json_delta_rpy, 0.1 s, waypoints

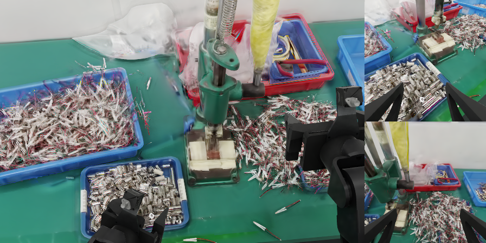R 478 -196 278, 94 2 -35, 3 -100 2, 87. L 431 87 95, 78 -48 -41, -53 -85 -1, 60. Camera 114 58 803, 58 -6 -81, -10 -99 0

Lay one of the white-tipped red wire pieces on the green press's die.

{"right": {"position": {"x": 21.9, "y": 17.9, "z": 50.0}, "rotation": {"roll": 0.3, "pitch": -1.0, "yaw": -1.2}}, "left": {"position": {"x": -4.1, "y": -39.8, "z": -10.0}, "rotation": {"roll": 1.1, "pitch": 1.2, "yaw": -8.7}, "grip": 0.50}}
